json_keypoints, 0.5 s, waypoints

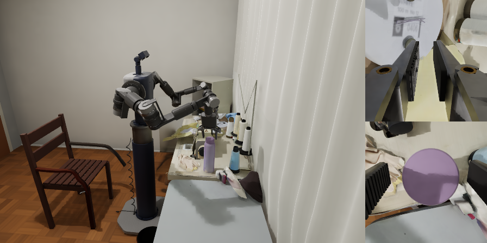R 551 -383 236, 7 37 -93, 98 -17 1, 73. L 623 416 104, 35 -61 -71, 36 -61 71, 15. Camera 531 -1772 849, -10 93 -34, 99 11 0
{"right": {"points": [542.1, -427.8, 347.2, 505.0, -375.1, 235.9, 596.4, -391.2, 236.5]}, "left": {"points": [580.6, 489.0, 189.3, 629.4, 405.3, 116.4, 617.0, 426.4, 92.0]}}

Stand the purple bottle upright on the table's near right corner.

{"right": {"points": [542.8, -429.3, 334.7, 504.6, -376.8, 223.3, 597.7, -393.2, 223.7]}, "left": {"points": [580.6, 489.0, 189.1, 629.6, 404.8, 116.7, 616.6, 426.8, 91.4]}}
